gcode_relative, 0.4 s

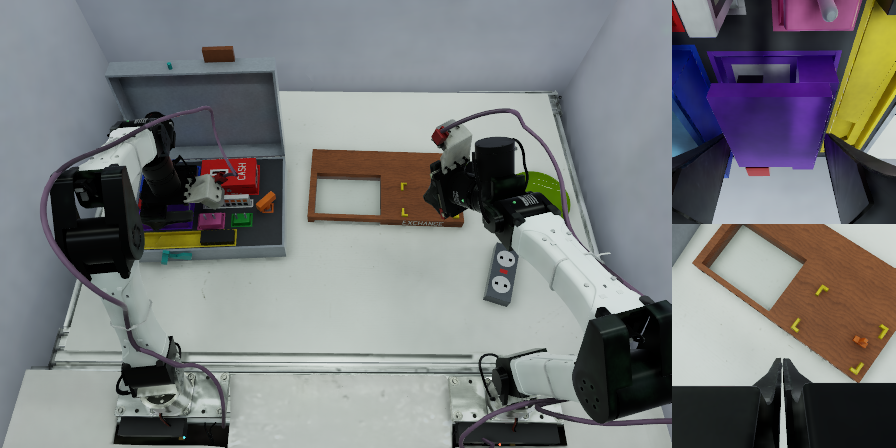R 340 -167 193, 64 50 -59, 57 -82 -8, 0. L 371 385 71, 0 1 -100, -100 -6 0, 75. Camera -166 6 976, 49 0 -87, 1 -100 0

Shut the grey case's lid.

T2 G91 G1 X5.0 Y-3.7 Z47.0 A-1.2 B-1.5 C2.3 S76.0
